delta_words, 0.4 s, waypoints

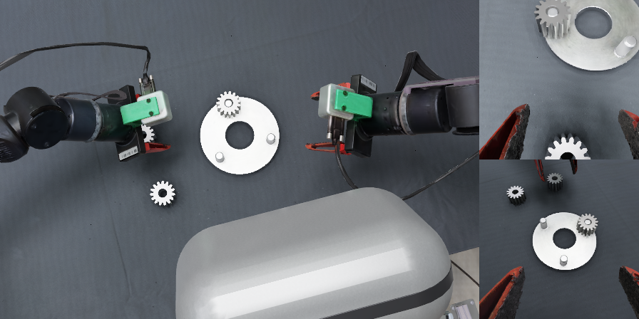R 116 849 212, -76 64 10, 12 -1 99, 65. L -132 950 231, 60 78 14, 23 0 -97, 66. Camera 1018, 0 98 18, 100 0 0

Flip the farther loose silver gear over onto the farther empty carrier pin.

R right 0 open 1 L left 57 near 11 tipnear 1 cw 4 tipleft 3 open 1
